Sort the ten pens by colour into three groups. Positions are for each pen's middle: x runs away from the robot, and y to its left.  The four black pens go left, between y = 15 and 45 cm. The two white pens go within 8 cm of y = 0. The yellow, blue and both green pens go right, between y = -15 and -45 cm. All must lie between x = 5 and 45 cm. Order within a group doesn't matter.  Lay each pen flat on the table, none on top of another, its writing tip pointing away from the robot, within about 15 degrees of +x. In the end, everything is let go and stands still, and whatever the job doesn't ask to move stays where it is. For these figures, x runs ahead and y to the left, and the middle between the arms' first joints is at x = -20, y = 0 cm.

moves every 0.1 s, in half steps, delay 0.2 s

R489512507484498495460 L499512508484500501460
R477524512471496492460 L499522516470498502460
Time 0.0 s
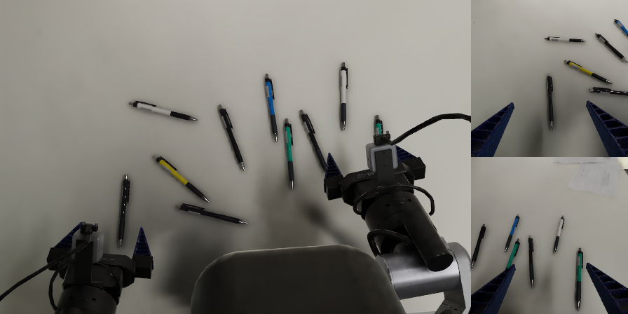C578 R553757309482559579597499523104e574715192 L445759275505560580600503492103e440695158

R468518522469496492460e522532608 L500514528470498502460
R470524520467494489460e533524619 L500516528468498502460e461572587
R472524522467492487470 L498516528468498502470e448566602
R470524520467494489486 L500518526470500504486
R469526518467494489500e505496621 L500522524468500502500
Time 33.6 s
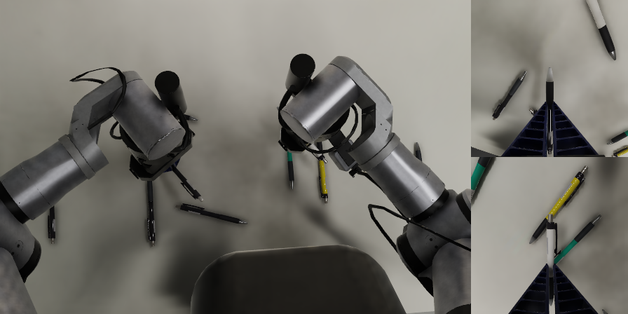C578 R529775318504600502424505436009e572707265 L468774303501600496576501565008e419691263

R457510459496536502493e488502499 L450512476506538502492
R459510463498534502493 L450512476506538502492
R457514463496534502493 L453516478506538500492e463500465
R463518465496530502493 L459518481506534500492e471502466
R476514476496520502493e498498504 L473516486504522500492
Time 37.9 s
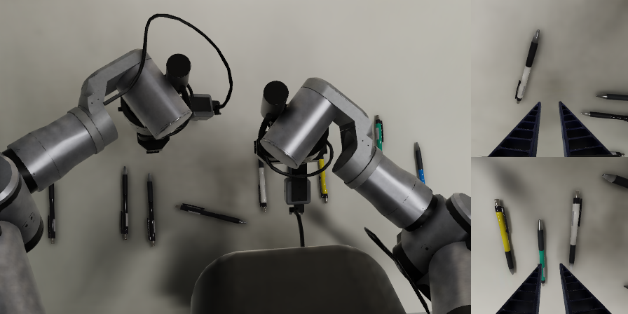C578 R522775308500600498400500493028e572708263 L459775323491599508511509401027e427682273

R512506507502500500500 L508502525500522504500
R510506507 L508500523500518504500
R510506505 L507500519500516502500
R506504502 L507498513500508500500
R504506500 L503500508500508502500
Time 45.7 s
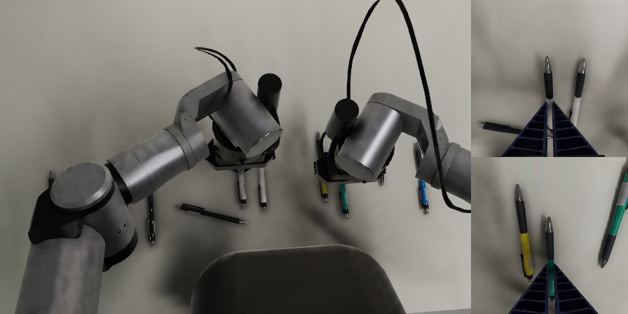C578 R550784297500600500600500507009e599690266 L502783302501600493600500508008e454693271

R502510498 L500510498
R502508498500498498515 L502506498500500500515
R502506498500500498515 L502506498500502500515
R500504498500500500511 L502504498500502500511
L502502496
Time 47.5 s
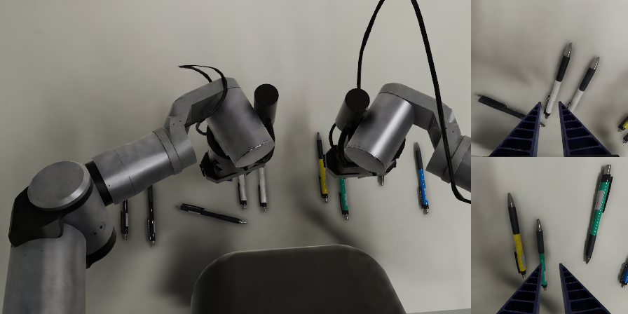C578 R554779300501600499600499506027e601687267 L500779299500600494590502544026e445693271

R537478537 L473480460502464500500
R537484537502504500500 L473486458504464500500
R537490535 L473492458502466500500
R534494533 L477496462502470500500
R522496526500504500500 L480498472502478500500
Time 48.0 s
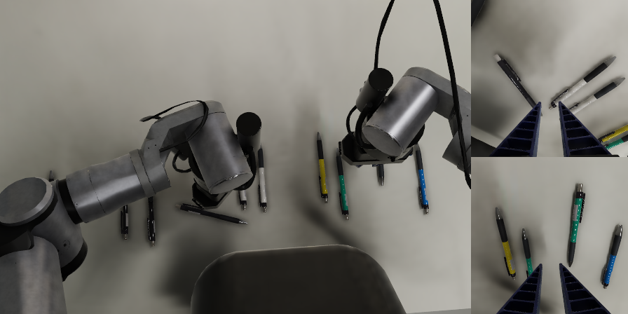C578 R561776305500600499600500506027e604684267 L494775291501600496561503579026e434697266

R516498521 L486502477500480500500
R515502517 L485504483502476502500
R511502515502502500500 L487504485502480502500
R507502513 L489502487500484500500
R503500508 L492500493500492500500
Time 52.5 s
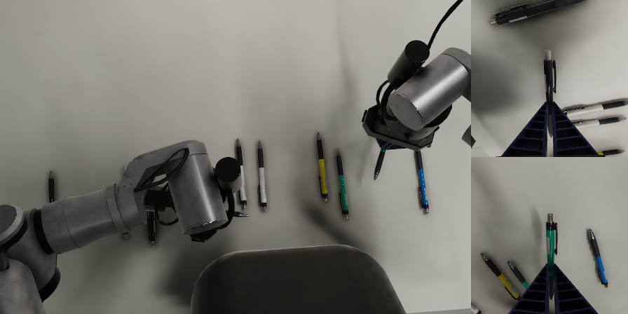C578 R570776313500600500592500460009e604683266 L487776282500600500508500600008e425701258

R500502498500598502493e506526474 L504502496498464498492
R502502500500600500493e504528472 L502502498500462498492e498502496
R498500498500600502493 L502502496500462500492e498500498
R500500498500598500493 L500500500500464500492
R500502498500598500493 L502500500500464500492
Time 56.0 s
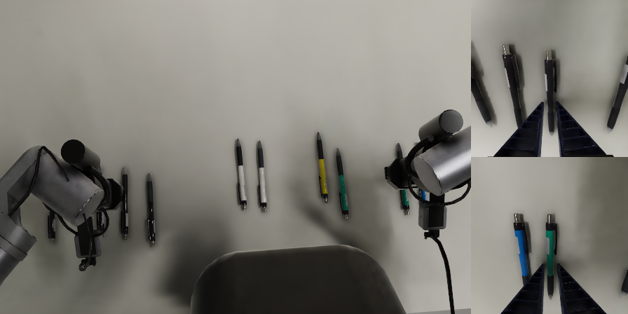C578 R580786299500600500400500492021e608701237 L434785289500600501400500492020e401700231

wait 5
R500488500 L500488500
R502476500 L500476500
R504462496500500500529 L494460496500498500529
R507452490500500500529 L492450493500498500529
R511452485500500500516 L489448485500500500516
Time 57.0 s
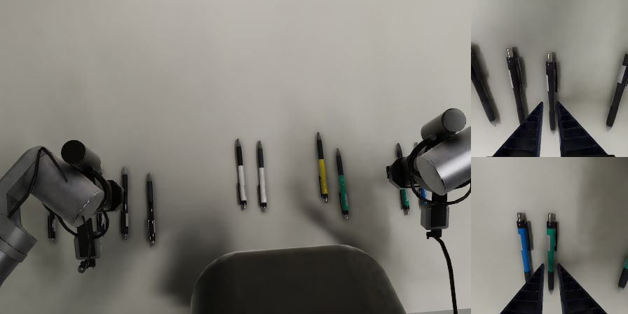C578 R581782299500600500400500492028e610700236 L434783288500600500400500493027e400700230

R516454479 L486452479
R520460471 L480460470
R524466470 L478464466
R516482479 L488480479
R505494492 L496494496e499502490
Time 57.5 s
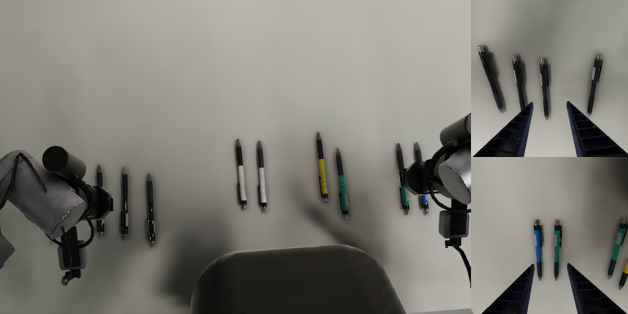C578 R585771294500600500400500492049e615695233 L431771282500600500400500493049e395694226

Le502506494
hold
hold
hold
hold
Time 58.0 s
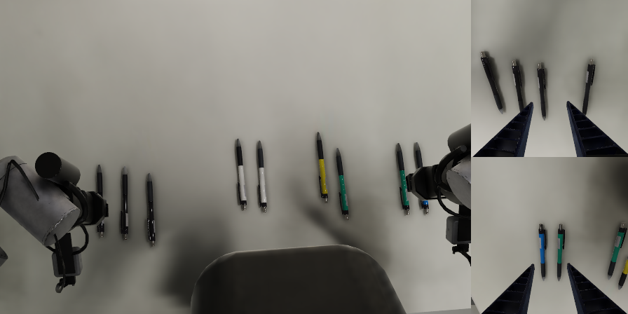C578 R586770292500600500400500492049e617693230 L430770280500600500400500493049e393693224

hold
hold
hold
hold
hold
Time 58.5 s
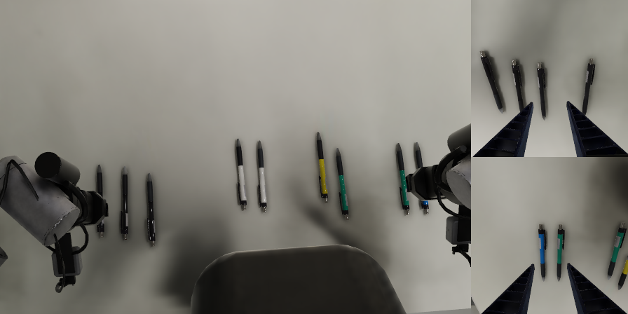C578 R586770292500600500400500492049e617693230 L430770280500600500400500493049e393693224

hold
hold
hold
hold
hold
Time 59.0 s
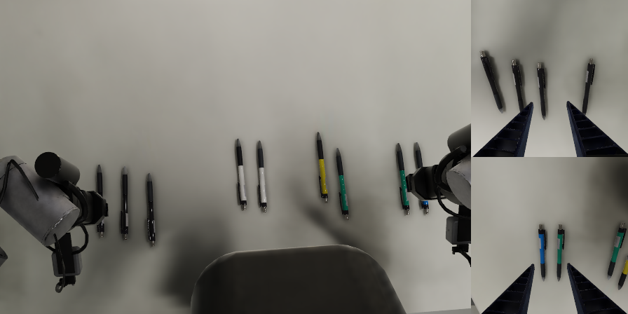C578 R586770292500600500400500492049e617693230 L430769280500600500400500493049e393693224

done
